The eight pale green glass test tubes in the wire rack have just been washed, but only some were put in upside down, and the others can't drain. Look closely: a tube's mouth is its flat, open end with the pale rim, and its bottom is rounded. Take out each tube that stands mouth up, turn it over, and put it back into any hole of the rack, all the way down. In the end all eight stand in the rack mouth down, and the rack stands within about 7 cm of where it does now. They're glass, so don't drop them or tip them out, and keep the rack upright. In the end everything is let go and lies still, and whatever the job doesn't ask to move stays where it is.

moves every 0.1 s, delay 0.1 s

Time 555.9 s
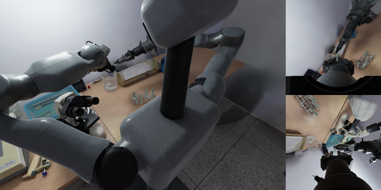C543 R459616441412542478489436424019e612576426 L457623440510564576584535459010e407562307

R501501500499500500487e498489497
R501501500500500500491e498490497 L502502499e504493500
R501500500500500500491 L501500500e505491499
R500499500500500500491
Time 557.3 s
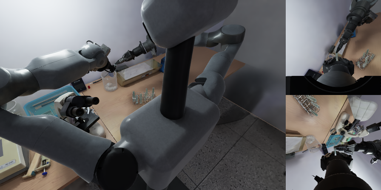C543 R459616441412542477489436424010e611573425 L458623440510564576584535459018e410557307

R503511512e493491501 Le514477497
R507517513507493496491e484481502 L497499500
R511520511513486493491
R512516508515485493491 Le515479498
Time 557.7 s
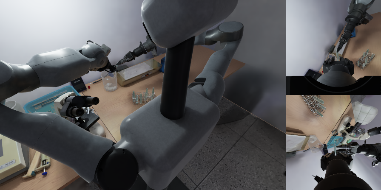C543 R461620444415545473494441419010e608569426 L458623440510564576584535459027e413552306

R514516503515485492491 Le519474498
R515512497514484492491e479471496 L497498500503515518500
R516511495514484493491e480468493 L499500500505529534500
R519513495516485492491 L501501498505532538500e530467501
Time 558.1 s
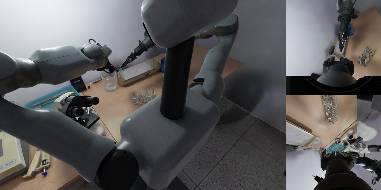C543 R467626443427559465511460409010e600561426 L457622441510563577569551449027e418546306

R519512493516485492491 L501502497504533539500e532468500
R519510490515484493491 L498503496504533539500
R519511489514484493491 L498504495504533539500
R519512489514484493491e491480489 L497505493503532540500
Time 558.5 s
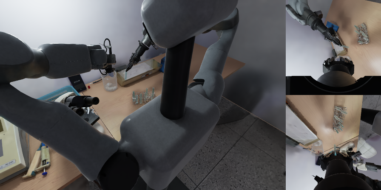C543 R476630440442574465529479407010e596553423 L458621442512562578498578438027e428536307

R520512487515484493491e493480487 L496505493503532540500
R521514487515484493491 L495505493503531539500e518487499
R519514486514484493491 L493506492502530539500e512491498
R518518487514484493491 L494506492502531539500
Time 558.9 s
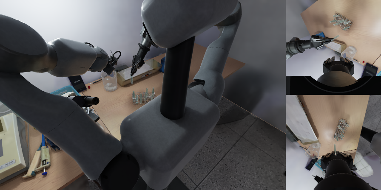C543 R484636436458586471550495413010e593546419 L459621442513561578428560465027e436530308

R518521487515484493491 L491507492502531541500
R512521490509491496491 L488508491502529541500e513492499
R507519493503497498491 L486507492502528541500e506496497
R504513498 L487506493503528540500
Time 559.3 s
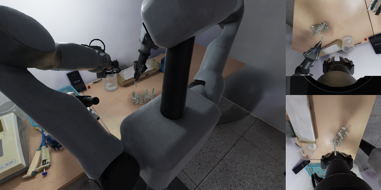C543 R490643432468592479564504423010e592542416 L461621442514562577401506513027e440528309

R502506499 L485506493503529541500
R501502500 L482505493500514524500e510494498
R501502501 L478503496498498508500e499499496
R500502501 L480501498498494503500
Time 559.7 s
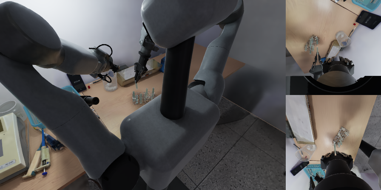C543 R490645431469593479564504423010e592543416 L463622441516563576417467545027e443526309

L482502497498495503500
L481503496498495503500
L481503496498495503500
L487502497498497502500
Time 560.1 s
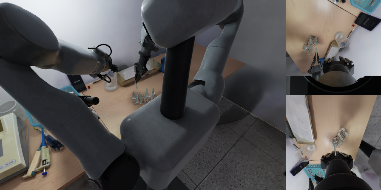C543 R490645431469593479564504423010e592543416 L460622441514563576416466543027e442527309

L493501498
L496500499
L498500500
hold
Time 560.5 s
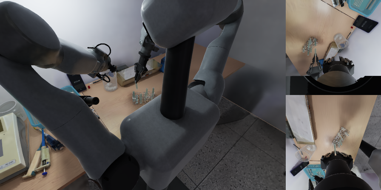C543 R490646431469593479564504423010e592543416 L458622440511565575416466542027e443526308

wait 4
R504506500499499500491
R507512501
R506518501
R503519500
R503513499
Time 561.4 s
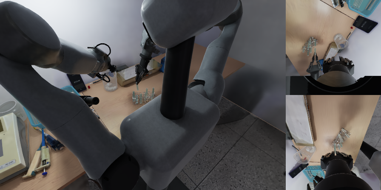C543 R492650432469593478564504424010e593545418 L458623440511565575416466542027e443526309

R503510499
R501510500
R501508499
R501507498
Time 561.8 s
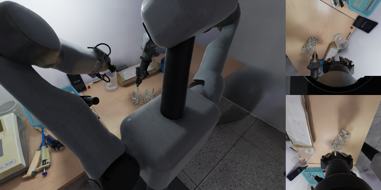C543 R492654433469593478564503424010e592546419 L458623440511565575416466542027e443526308

R501507498
R501506497
R500504497
R499503496
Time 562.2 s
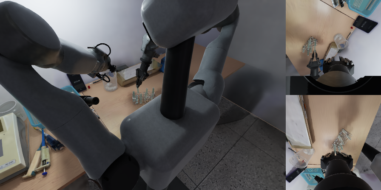C543 R492656432469593478564503424010e592547420 L458623440511565575416466542027e443526308

R498503495
R500505496498500500491
R502507498497500501491
R503507499
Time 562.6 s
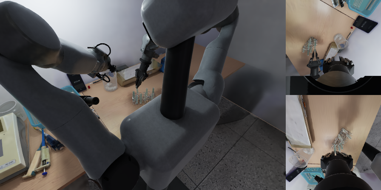C543 R491657432468592477564504424010e592547420 L458623440511565575416466542027e443526308

R504506499
hold
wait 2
R501504500498500501491
R501507501496500503491
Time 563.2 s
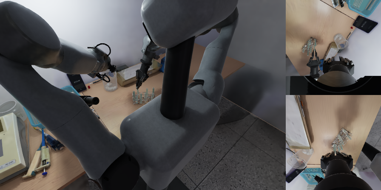C543 R492658431467591475564502423010e592549421 L458623440511565575416466542027e443526308

R502511503495500503491
R502512503496500502491
R502512502497500502491
R502510501497500502491
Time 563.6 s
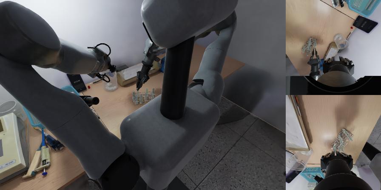C543 R492662432464588470565501424010e593553424 L458623440511565575416466542027e443526308

R502509502
R501505502
R500505501
R500506501499501501491
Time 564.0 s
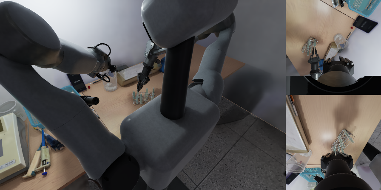C543 R493665432463587468565500424010e594555425 L458623440511565575416466542027e443526308

R500508501
R501507501
R501504501
hold
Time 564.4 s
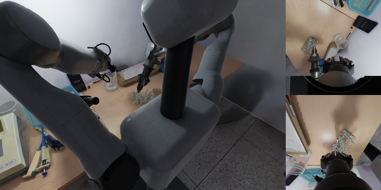C543 R493668432462587468564500423010e594556426 L458623440511565575416466542027e443526308

hold
hold
R500500501499500500514
R500499501499500500513
R500491500500500500511
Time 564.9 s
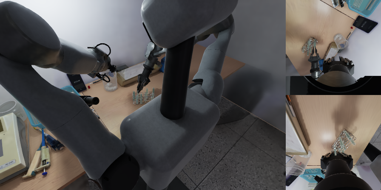C543 R493668433462587467564499423015e594556426 L458623440511565575416466542027e443526308

R499483499
R499474500
R501469501
R513473505
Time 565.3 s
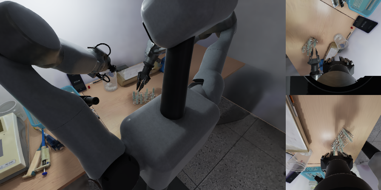C543 R493661432462586467564499423022e596555424 L458623440511565575416466542027e443526308

R526481507
R530493506
R527499505
R519505503
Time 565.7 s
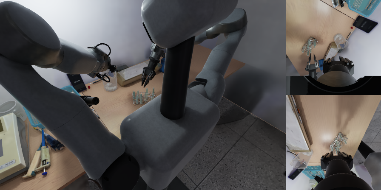C543 R503656435462587468564499423022e605555420 L458623440511565575416466542027e443526308

R512508502
R506505500
Re506507501
Re504506501
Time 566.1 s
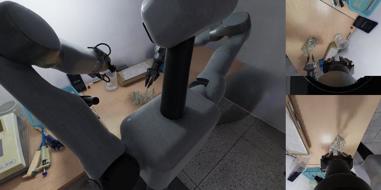C543 R508658435462587468564499423022e609558418 L458623440511565575416466542027e443526308

R498498499
hold
hold
hold
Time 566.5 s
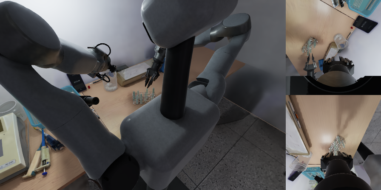C543 R507658435462587468564500423022e610560419 L458623440511565575416466542027e443526308

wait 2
R501507499
R501514499501501500500
R502516498
R502515497e505514505
R501512499e505515506
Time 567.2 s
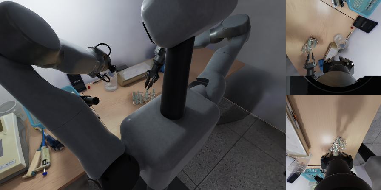C543 R508662435462587469564500423022e610561419 L458623440511565575416466542027e443526308

R498509498
R499505499499500500479
R500503499499500500478
R500501500500500501487e504506501
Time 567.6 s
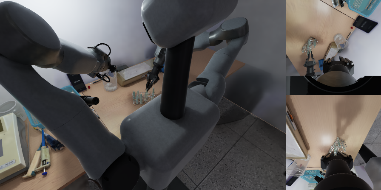C543 R508665435462587468564500423012e611564421 L458623440511565575416466542027e443526308

R500501500500500500491e504506501
R499501500500500500491
R500501500500500500491
R500501500
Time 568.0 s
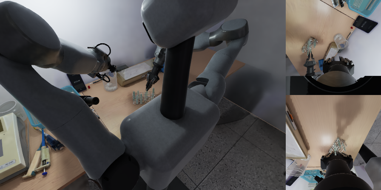C543 R508665435462587468564500423010e612566421 L458623440511565575416466542027e443526308

hold
R500495500
R500491500
R500485500 Le481510495
R500482500 Le476513494
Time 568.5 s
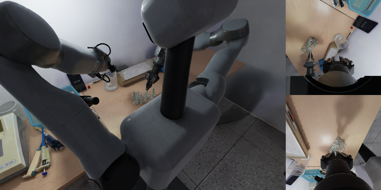C543 R508663435462587468563499423010e612565421 L458623440511565575416465542027e443526308

R499480501
R499479502e505499496
R499479502e505499496 Le482510496
R498479502 Le478513495
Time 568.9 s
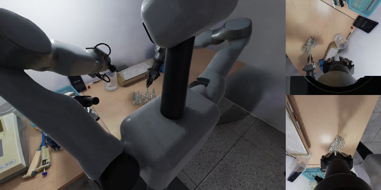C543 R508657435462587468563499423010e613564419 L458623440511565575416466542027e438529307

R493474503500501501491
R488468506499503501491
R481470510495508502491
R477475511490512503491 Le484511496
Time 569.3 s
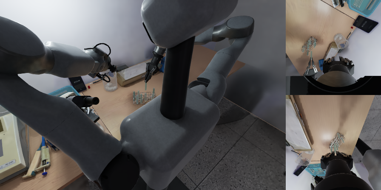C543 R505646436459585467560498420010e612562418 L458623440511565575416466542027e434531307

R476481512488513504491 Le484511497
R475484512488514504491e489496506
R475486511489514503491e489496505
R476487511489514503491
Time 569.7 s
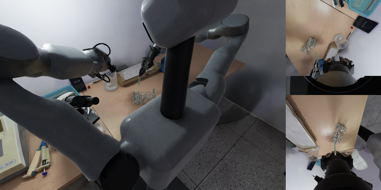C543 R494638440447576462544486411010e608561421 L458623440511565575416466542027e431533306

R474487510489514504491
R474488509488514504491 Le489509498
R474488508488513504491 Le488509498
R475489508488513504491
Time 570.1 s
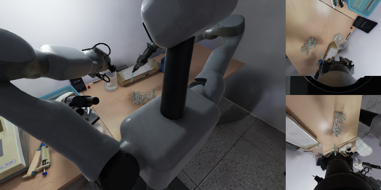C543 R483632443435566462525472408010e606562423 L458623440511565575416465542027e429535306

R475489507488514504491
R475489506488514504491e495497501
R476488503488513504491e495493499
R478491502489513503491
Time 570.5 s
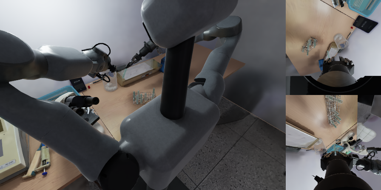C543 R472627447423554466508456411010e605564425 L458622440511565575416466542027e428535305

R479489499488513503491 Le493506498
R479487497488513504491e500496497 Le492506498
R481484492489512504491e502492494
R484484487491510502491
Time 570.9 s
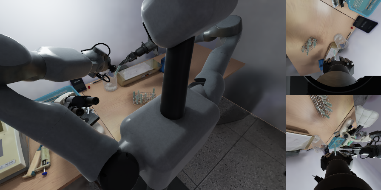C543 R463622448414544474493440420010e605563424 L458623440511565575416466542027e426537305

R490483483496505501491
R495483481
R498488488
R499495495
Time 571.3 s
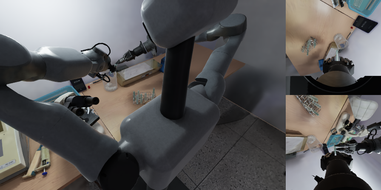C543 R460617442412542478488436424010e607561422 L458622440511565575416466542027e426537305

hold
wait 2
R500500499 L500500500500500500494
R501500499 L500500500500500500494
L500500500500500500474
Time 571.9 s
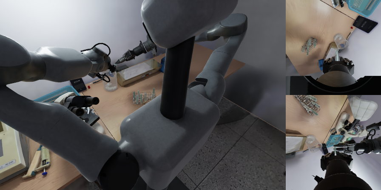C543 R460616441412542478489436424010e607560421 L458623440511565575416466542024e426537305

L500500500500500500477
Re495490496 L500500500500500500488
Re494488496 L500500500500500500491
R501500500500500500519 L500500500500500500491
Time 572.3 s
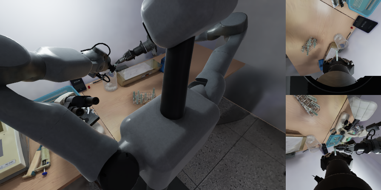C543 R460616441412542478489436424010e607559421 L458622440511565575416466542010e426537305

R501500500500500500519 L500500500500500500491e495504499
R504496503499500500516 Le495505499
R506492506499500501505e498490494
R504492506e496488493
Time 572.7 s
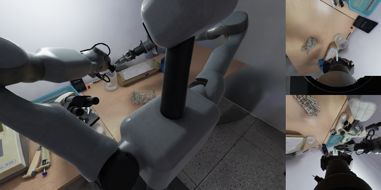C543 R461615441412542477489435425027e606558420 L458623440511565575416466542010e425539305

R501497503 L500500500498485483491
R499499500 L500500500495471466491
L502502498494469461491
R498500500e493490497 L503501499495468461491
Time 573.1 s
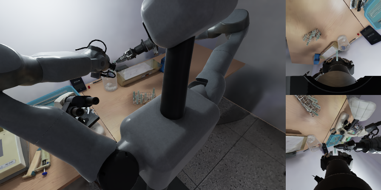C543 R462614443412542477489435425027e606555419 L457622440511564576401498516010e421542305

R498500499e492488496 L503500500495468462491
R499502499 L504501499494469461491
L502500500495468461491
R499501499 L500499501495467461491e490515502
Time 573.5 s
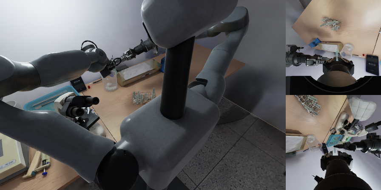C543 R461614442412541477489435424027e604553418 L458623440511564576421552467010e415549305

R499501499 L502499500494468461491e490516503
R498501499 L500498501495468462491
R498500499 L500498501495468461491
R498500499 L501498501495468461491
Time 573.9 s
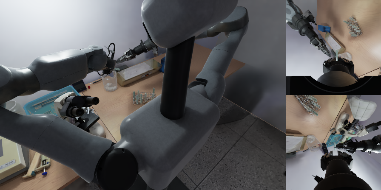C543 R461615442412542477489435425027e603553418 L457623440510565576487576437010e410557307

R498500499e494492497 L500497502496467461491
R498500499e494492497 L501498502496467461491e491521503
R499503498 L501499501495468460491e501498498
R498503497 L498497502495466460491
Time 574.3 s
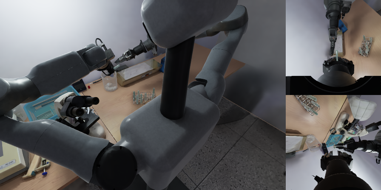C543 R460615442412541477489435424027e602552418 L458623439511564576559557443010e406567308

R497505496500500500495 L496498501496478476491
R496505496500500500495 L497500500498491490491e507483497
R496504496 L498498502e510478497
R497502498500500500476 L498498501
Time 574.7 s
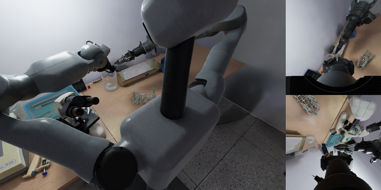C543 R459617441412541477489435425024e602552419 L458623440511564576584534458010e407563307

R499500499500500500477
R499499500501500500487 Le506488499
R499500500501500500491 Le506488499
R500499500500500500491
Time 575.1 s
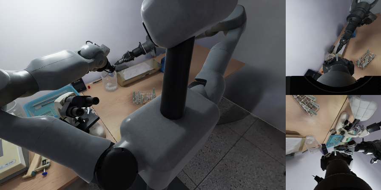C543 R459617440412542477489435425010e601551419 L457623440511564576584535459010e409559307

R500500500500500500491
hold
hold
hold
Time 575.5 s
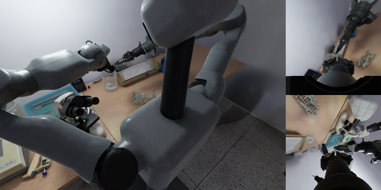C543 R458617440412542478489436424010e601551419 L457623440511564576584535459010e410558306

hold
hold
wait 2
L501500500500500500519
L501500500500500500519
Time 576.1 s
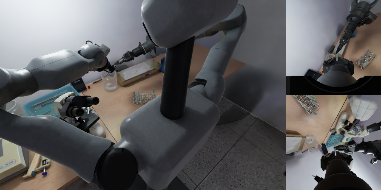C543 R458617440412541478489435424010e601551419 L457623440511564576584535459011e410557306

R501505506 L500500500500500500515e511482499
R502510513501499500491 L498502499e515477498
R507514514507493497491 L495502499
R511514512512487495491 L498503499
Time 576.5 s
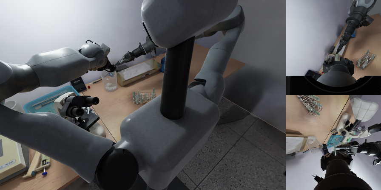C543 R460620443413543476491438422010e599551420 L458622440511564576584535458027e413552306

R514510508514485494491 Le515479499
R518510503515484493491 Le519474499
R520508499515484493491 L497499500503514519500
R521506497515485494491 L499500500505528534500
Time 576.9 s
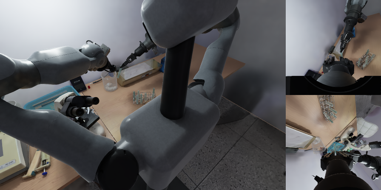C543 R467626444425557467505455411010e594549421 L457623440511564576580540455027e417547306

R522506494515485494491 L502501498505533538500
R523506493514484494491 L500502497505533539500
R524506492514484494491 L498504496504532539500e531471501
R525506492515485494491 L499504495503532539500
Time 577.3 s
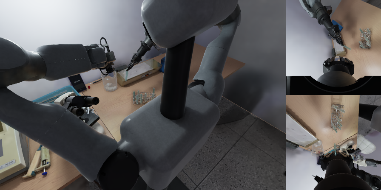C543 R477630441439570464524473407010e592544418 L458622441511562578518576437027e425539307

R525506489515484494491 L497504494503532540500
R525507488515484494491 L496505493503532540500
R525509488515484494491 L494506493503532540500e518487499
R525510487514484494491 L492506492502531540500e512491498
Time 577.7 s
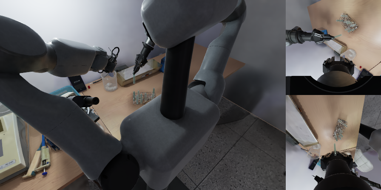C543 R488634437454583469544491411010e592540412 L459621442512561578443568455027e435531308

R523513488514484493491e506494489 L492506492502530539500
R522516488514484493491e506495490 L492506492502530540500
R513516490508490497491 L490508491502530541500e513492499
R507516493503497500491 L486507492502529541500e506496497
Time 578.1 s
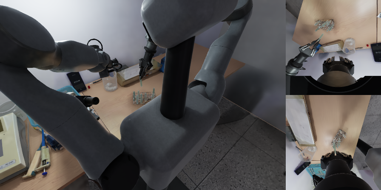C543 R498640433468592477563502422010e594537408 L461621442514561578402521501027e440528309

R503510498 L485507493502528540500
R501503498 L484506494503528541500
L481503495501513524500e509495498
L478502496498498507500e498499495
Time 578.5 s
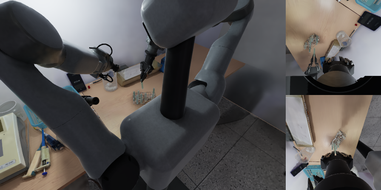C543 R499644432469592478564503423010e595537408 L463622441516563576416468544027e444526310

L480502497498495502500
L482503496498496503500
L481502496498495503500
L481502496498495503500
